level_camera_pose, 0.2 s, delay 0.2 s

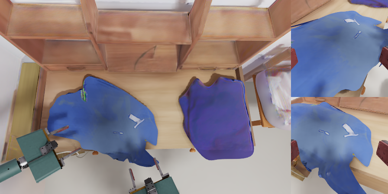R 15 651 -96, -34 44 83, 93 1 38, 86. L -252 648 2, 73 50 47, 54 0 -84, 86. Base. Camera 788, 3 97 24, 100 -3 0
R504663226466544583593501538086 L437662250573550547554500416086 B500500500

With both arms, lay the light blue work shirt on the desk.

L437662250573550547554501416086 B519498504
